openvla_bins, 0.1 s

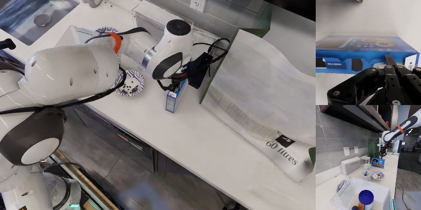R 81 -74 956, 7 42 91, -44 83 -35, 0. Camera 974, 0 -45 -89

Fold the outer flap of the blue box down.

128 125 125 129 128 128 115
